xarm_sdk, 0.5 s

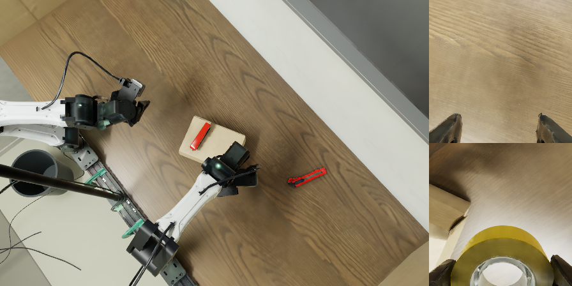R 329 -214 137, 13 -10 -99, -57 -82 1, 55. L 277 170 197, 71 17 -69, 26 -96 3, 44. Camera 215 -277 1225, 15 17 -97, 77 -64 0
right.set_servo_cartesian([329.3, -213.6, 136.7, 179.4, -9.5, -34.8])
right.set_gripper_position(481)
left.set_servo_cartesian([276.7, 170.2, 196.8, 177.1, -46.7, 17.2])
left.set_gripper_position(382)

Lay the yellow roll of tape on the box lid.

right.set_servo_cartesian([371.5, -163.1, 147.1, 179.8, -11.6, -38.5])
right.set_gripper_position(433)
left.set_servo_cartesian([257.6, 238.6, 193.8, 180.6, -54.4, 12.5])
left.set_gripper_position(383)
